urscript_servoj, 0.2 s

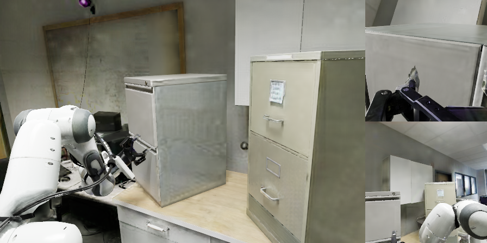R joints 35 34 3 -113 -130 78 60, 682 248 373, 79 -36 49, 45 -20 -87, 84. Camera -179 -560 753, 81 54 -24, 55 -84 -4
servoj([0.6055, 0.5874, 0.0550, -1.9698, -2.2708, 1.3665, 1.0442])
rq_move(0)

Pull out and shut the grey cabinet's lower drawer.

servoj([0.6128, 0.6330, 0.0560, -1.9284, -2.2847, 1.3638, 1.0400])
rq_move(1)
